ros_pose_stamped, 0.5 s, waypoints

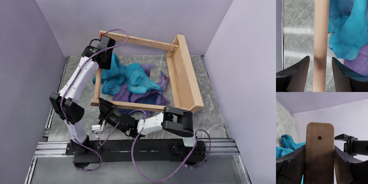R 184 190 235, 52 84 16, 3 -20 98, 49. L 404 203 282, 65 26 -72, 5 -95 -30, 45. Camera -186 3 956, 52 -2 -86, -2 -100 1
right_pose: {position: {x: 0.1837, y: 0.1898, z: 0.2354}, orientation: {x: 0.218, y: 0.611, z: 0.745, w: 0.156}}
right_gripper: {position: 0.0487}
left_pose: {position: {x: 0.4038, y: 0.2027, z: 0.2815}, orientation: {x: -0.926, y: 0.031, z: -0.345, w: 0.151}}
left_gripper: {position: 0.0447}

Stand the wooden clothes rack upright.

right_pose: {position: {x: 0.1853, y: 0.1814, z: 0.2560}, orientation: {x: 0.226, y: 0.588, z: 0.759, w: 0.164}}
right_gripper: {position: 0.0063}
left_pose: {position: {x: 0.3991, y: 0.2020, z: 0.2776}, orientation: {x: -0.928, y: 0.046, z: -0.331, w: 0.163}}
left_gripper: {position: 0.0514}
